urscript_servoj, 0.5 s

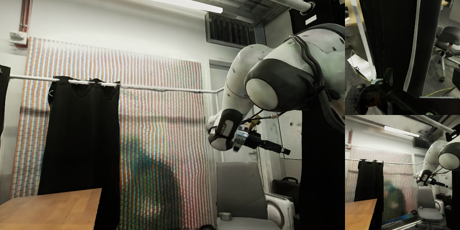R joints -104 -34 90 -114 -29 91 -70, 414 -223 275, -52 -75 -42, -82 57 -1, 81. Camera -77 504 328, 90 -39 17, -39 -92 -5
servoj([-1.8172, -0.5910, 1.5693, -1.9815, -0.4985, 1.5815, -1.2252])
rq_move(0)

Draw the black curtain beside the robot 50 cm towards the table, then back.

servoj([-1.8490, -0.5991, 1.5861, -1.9555, -0.4961, 1.5749, -1.2558])
rq_move(2)
